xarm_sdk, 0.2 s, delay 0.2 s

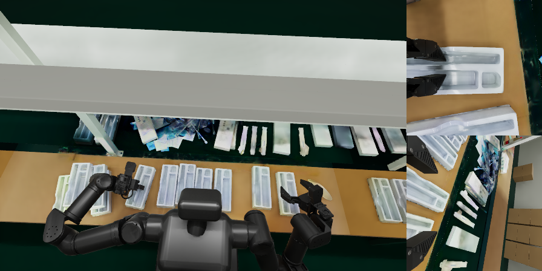R 266 -449 254, 76 31 -58, 36 -93 -2, 108. L 262 369 38, 17 -2 -99, -14 -99 0, 27. Camera -95 -16 1345, 49 1 -87, 5 -100 1
right.set_servo_cartesian([265.8, -449.3, 254.3, -178.3, -54.8, 19.9])
right.set_gripper_position(850)
left.set_servo_cartesian([261.9, 369.2, 38.0, -179.8, -9.6, -8.4])
left.set_gripper_position(215)

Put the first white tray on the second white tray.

left.set_servo_cartesian([261.1, 368.7, 32.1, -179.9, -9.5, -8.2])
left.set_gripper_position(0)
